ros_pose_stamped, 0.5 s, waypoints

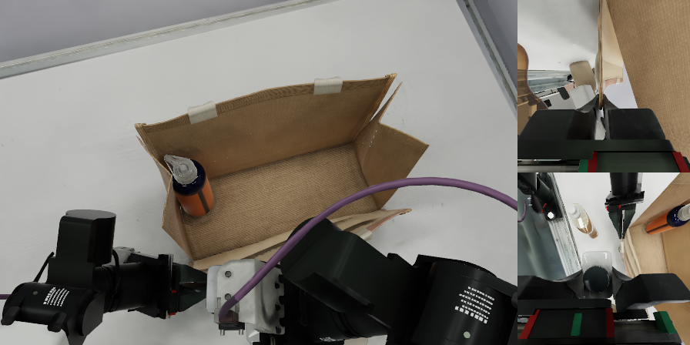R 183 -21 232, 10 64 -76, 97 -23 -7, 46. L 263 48 132, 1 -73 -68, 91 -28 31, 3. Camera 163 4 818, 33 -8 -94, -25 -97 -1
right_pose: {position: {x: 0.1835, y: -0.0208, z: 0.2316}, orientation: {x: -0.743, y: -0.572, z: -0.250, w: 0.240}}
right_gripper: {position: 0.0458}
left_pose: {position: {x: 0.2633, y: 0.0484, z: 0.1319}, orientation: {x: 0.771, y: 0.495, z: -0.213, w: 0.339}}
left_gripper: {position: 0.0035}

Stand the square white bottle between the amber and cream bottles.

right_pose: {position: {x: 0.1607, y: 0.0057, z: 0.1996}, orientation: {x: -0.653, y: -0.641, z: -0.285, w: 0.285}}
right_gripper: {position: 0.0000}
left_pose: {position: {x: 0.2692, y: 0.0556, z: 0.1083}, orientation: {x: 0.769, y: 0.526, z: -0.199, w: 0.304}}
left_gripper: {position: 0.0006}
